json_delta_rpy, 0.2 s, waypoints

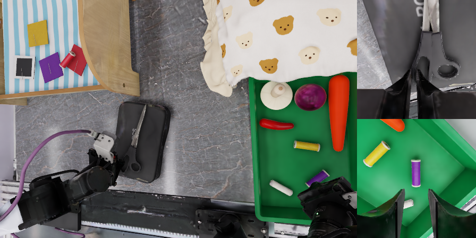R 137 -514 96, 37 -38 -85, -73 -69 -1, 37. L 165 22 65, 39 -12 -91, -32 -95 -1, 7. Camera 301 -349 675, -1 29 -96, 1 -96 -29

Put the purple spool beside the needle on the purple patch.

{"right": {"position": {"x": -0.5, "y": 1.1, "z": -0.4}, "rotation": {"roll": 0.2, "pitch": 0.3, "yaw": 0.4}, "grip": 0.42}, "left": {"position": {"x": 0.6, "y": 0.4, "z": 0.6}, "rotation": {"roll": 0.0, "pitch": 0.3, "yaw": 0.2}, "grip": 0.23}}
